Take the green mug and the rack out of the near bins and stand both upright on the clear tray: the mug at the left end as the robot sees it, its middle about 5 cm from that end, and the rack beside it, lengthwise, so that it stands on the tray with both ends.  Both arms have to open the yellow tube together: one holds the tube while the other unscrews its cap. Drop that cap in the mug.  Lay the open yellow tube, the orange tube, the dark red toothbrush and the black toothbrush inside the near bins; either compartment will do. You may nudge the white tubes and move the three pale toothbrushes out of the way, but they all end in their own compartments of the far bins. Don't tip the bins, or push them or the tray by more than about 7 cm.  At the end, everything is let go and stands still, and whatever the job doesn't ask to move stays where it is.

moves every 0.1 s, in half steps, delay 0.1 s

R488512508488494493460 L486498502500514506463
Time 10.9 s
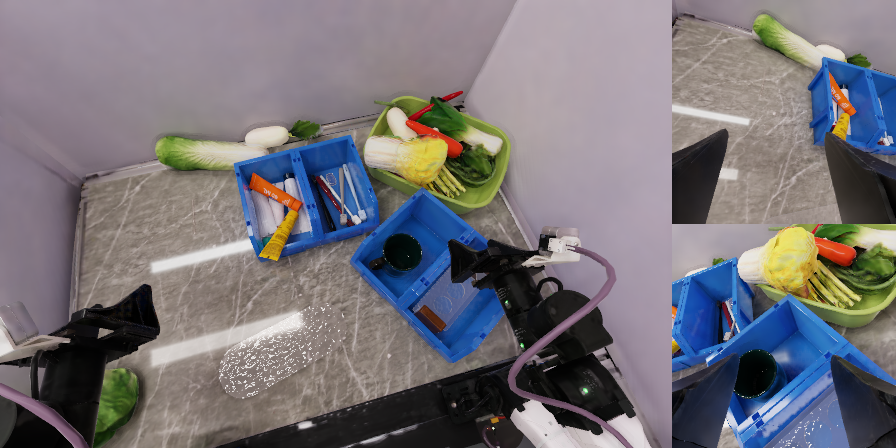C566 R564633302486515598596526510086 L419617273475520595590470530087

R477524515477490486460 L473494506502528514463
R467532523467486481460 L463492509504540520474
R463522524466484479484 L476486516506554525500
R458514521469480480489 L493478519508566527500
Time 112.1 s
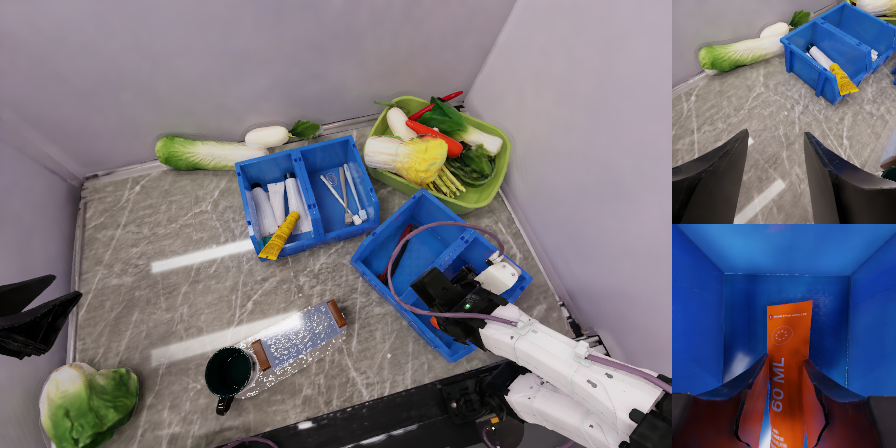C566 R576682288555564553570499428030 L401614277542517589591500458050

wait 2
R496498501
R496498501
hold
R497498503
R497498503
R497498503
R497498503
R497498503
R497498503
R497498503
R497498503502500501519
R497498503502500501519
R497498503502500501518
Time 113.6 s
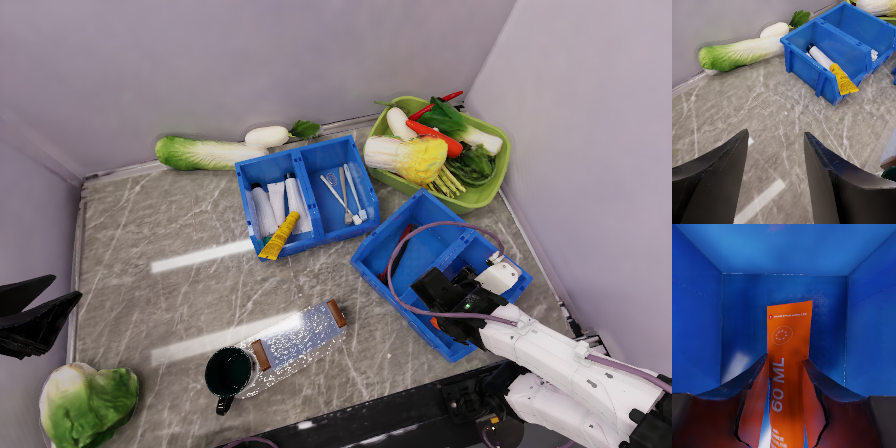C566 R577682288555565553570499428039 L401614277542517589591500458050

hold
hold
hold
hold
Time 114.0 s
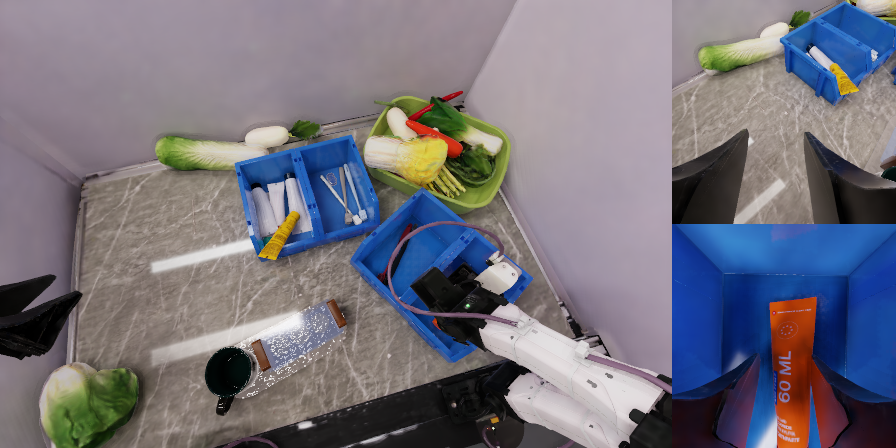C566 R577682288555564553570499428048 L401614277542517589591500458050

R500468500
R500436500
R502394499
R508372491
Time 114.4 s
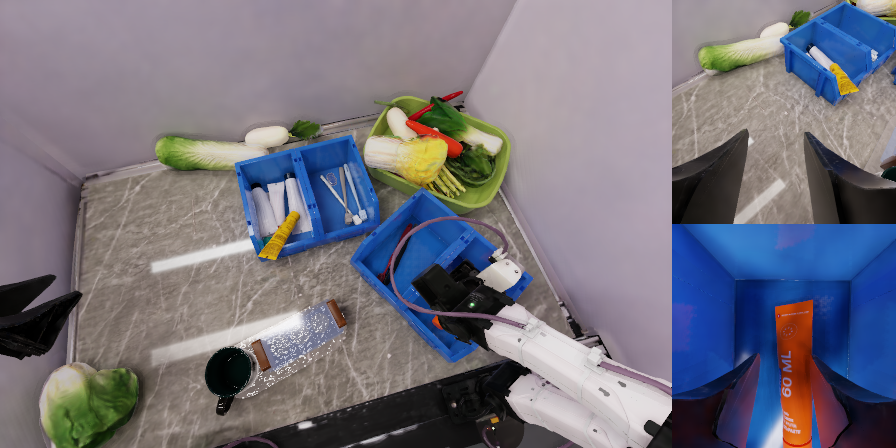C566 R574674291553564556569505428048 L401614277542517589591500458050

R509372483489498493500
R507378475484496488500
R482404482484494488500
R457424490484490490500
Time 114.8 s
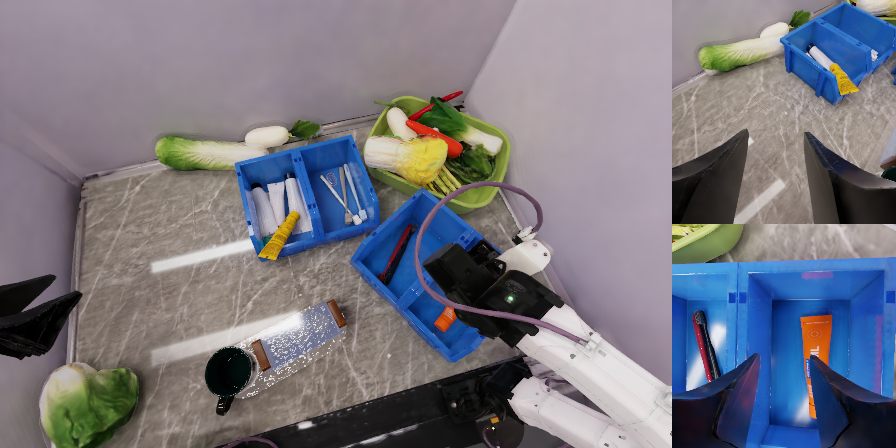C566 R572653293551563559569510429048 L401614277542517589591500458050

R437460500485488492500
R431482506488490493500
R428492509493492496500
R447498506493494498500
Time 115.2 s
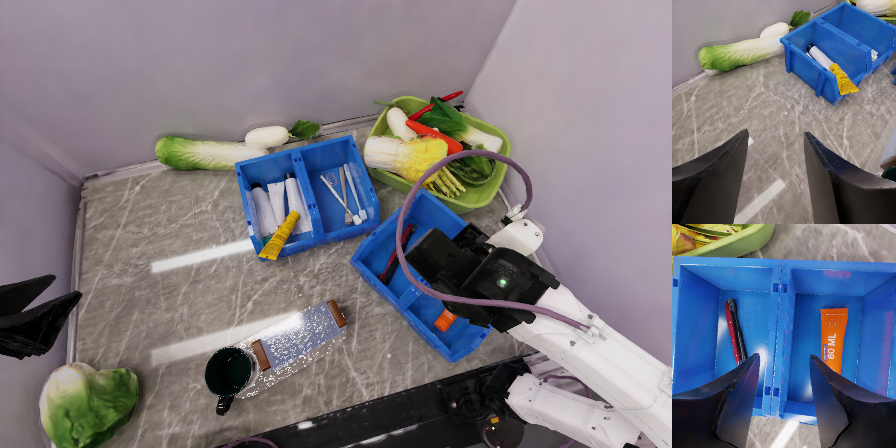C566 R562643296548564560574509433048 L401614277542517589591500458050

R442496509496494499500
R439494512498494499500
R422490519498490501500
R437498513498492499500
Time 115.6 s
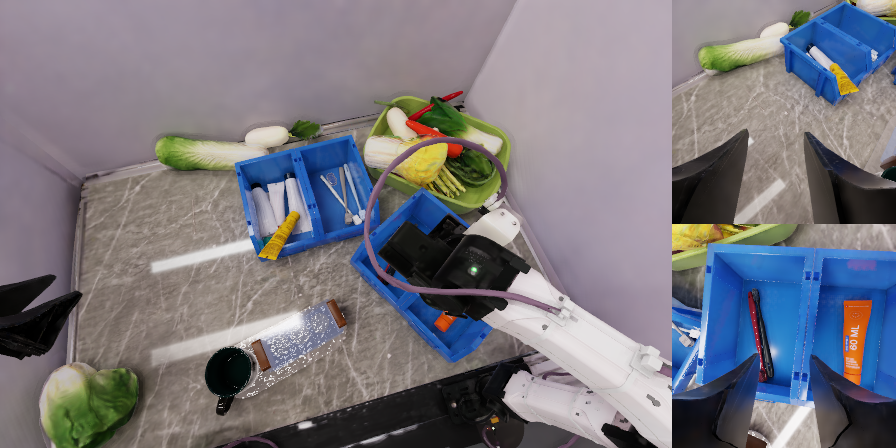C566 R551640299544564563576511436048 L401614277542517589591500458050

R440502514498492499500
R436502515498492501500
R419500523498490501500
R438506515498492499500
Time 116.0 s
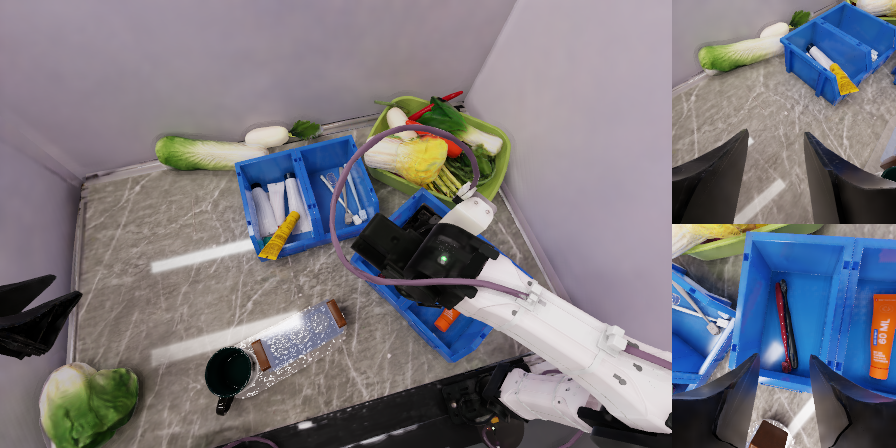C566 R539637303539564566578515439048 L401614277542517589591500458050

R436512515498490499500
R434514516500490500500
R415512524501488502500
R432516517500490500500
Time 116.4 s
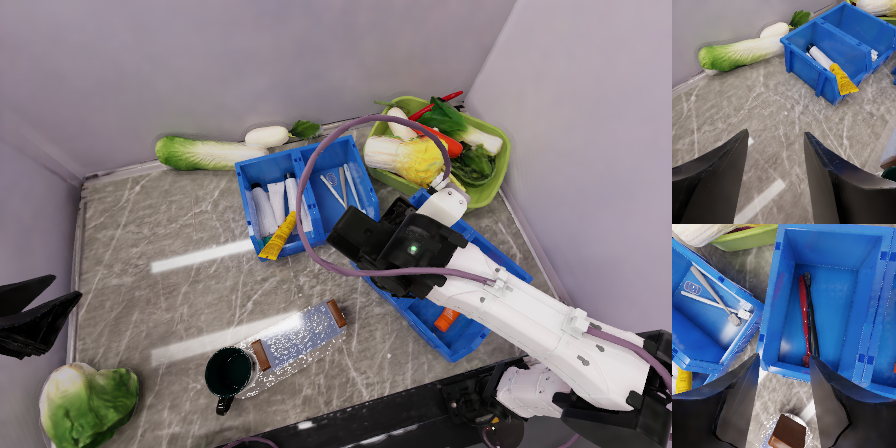C566 R531637306536564568579517442048 L401614277542517589591500458050

R431522519500490500500
R427524520500490500500
R410524527503488503500
R427524520501488502500
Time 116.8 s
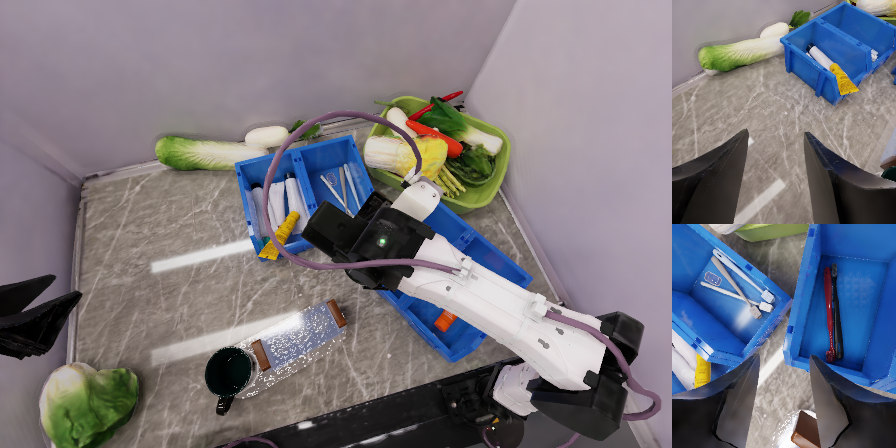C566 R519638311532563571581521445048 L401614277542517589591500458050

R431532519500488500500
R427534520500486500500
R410536527503486503500
R424538519500486500500
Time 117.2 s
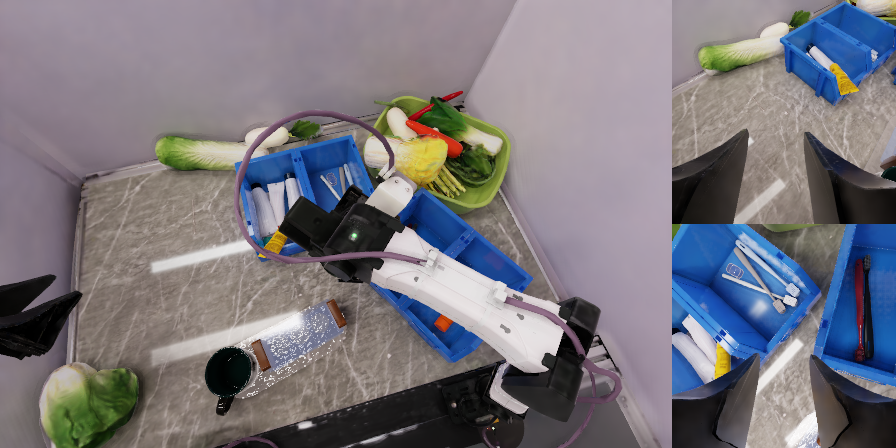C566 R511640314528563572582524448048 L401614277542517589591500458050

R424542517500486500500
R422542519502486501500
R409544523503484503500
R424544517502486501500
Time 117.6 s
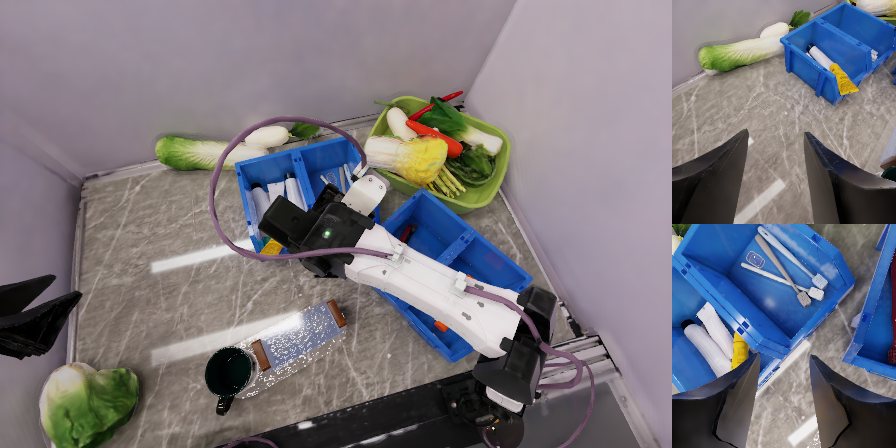C566 R501644318524562575583527451048 L401614277542517589591500458050

R422546518502486499500
R420546520502486501500
R411544525503486503500
R424544517502486501500
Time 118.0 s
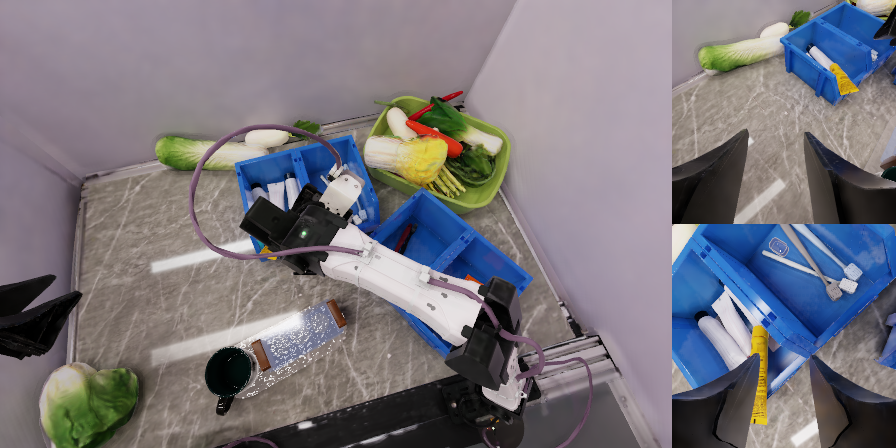C566 R491649322519561577584530455048 L401614277542517589591500458050

R431544513500486500500
R440538508500488500500
R442532509501488502500
R447534506500488500500
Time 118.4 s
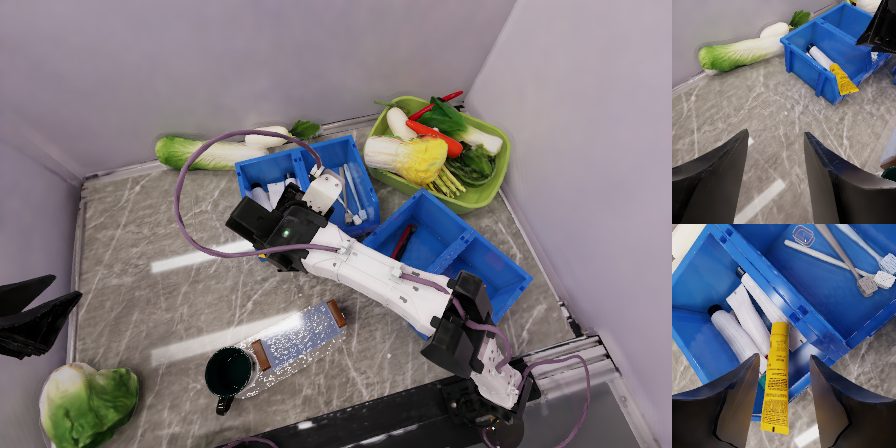C566 R481653326515559579585533459048 L401614277542517589591500458050

R454534501498488499500
R458532500498490499500
R460530500498490499500
R463530496498490499500
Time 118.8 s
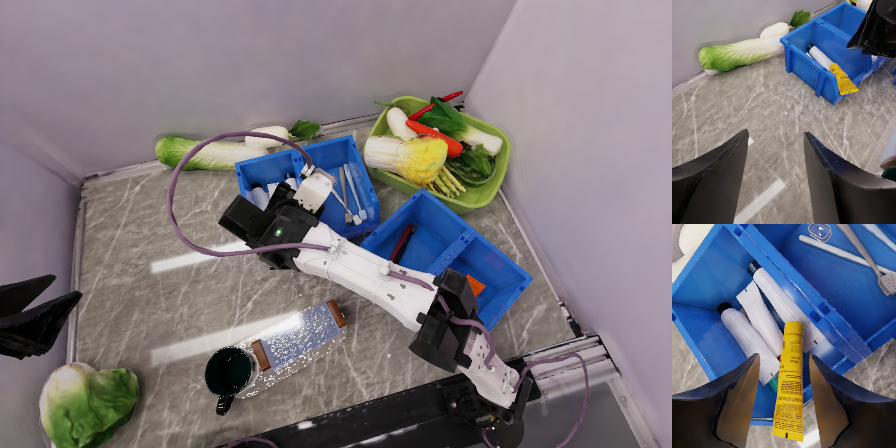C566 R478655327514559580585534460048 L401614277542517589591500458050

R465532496497490497500
R465532494497490497500
R467530493497490497500
R474528491497490497500
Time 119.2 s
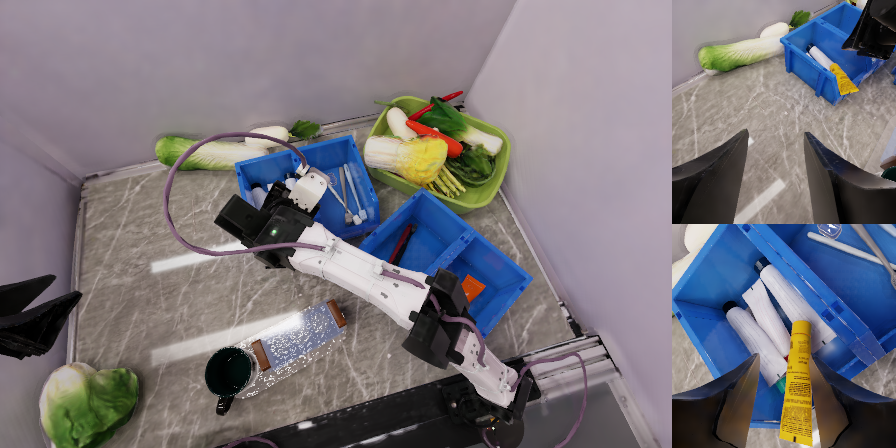C566 R475656328513558580585535461048 L401614277542517589591500458050

R481526491497492497500
R483524491497492497500
R484526490495492497500
R484526490494492495500
